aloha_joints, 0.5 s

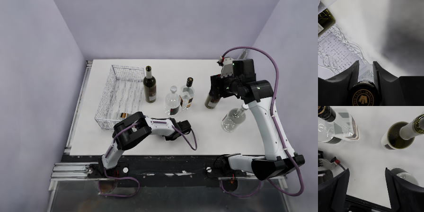R joints 12 73 89 -62 -5 -4, 299 -227 295, 65 24 -72, 32 -95 -2, 61. L joints -65 120 72 -43 -50 22, 267 72 31, 69 34 -64, -70 10 -70, 26. Camera -158 46 961, 49 -1 -87, -1 -100 0
[-1.130, 2.100, 1.263, -0.755, -0.875, 0.383, 0.31, 0.208, 1.282, 1.554, -1.077, -0.090, -0.071, 0.73]

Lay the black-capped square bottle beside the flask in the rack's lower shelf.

[-1.054, 1.921, 1.037, -0.549, -0.861, 0.514, 0.00, 0.448, 1.476, 1.713, -0.999, 0.090, 0.083, 0.74]
